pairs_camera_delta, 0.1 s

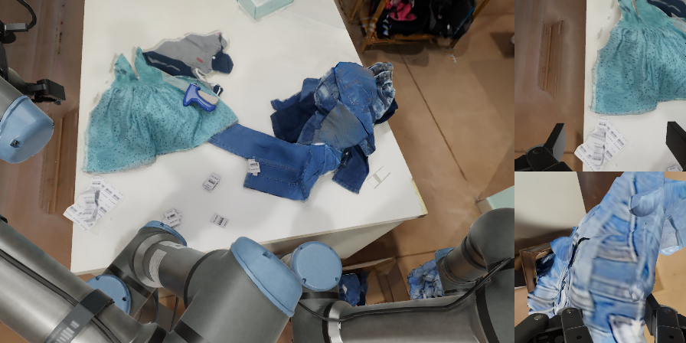R 596 408 1074, -7 13 99, 99 8 6, 48. L -444 -137 661, -18 -1 98, 97 -14 18, 88. Camera 977, 10 -46 -89

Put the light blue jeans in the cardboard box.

R: position x=-14 y=+29 z=+76 rotation rx=-0.1 ry=-0.1 rz=+0.0 grip=-39
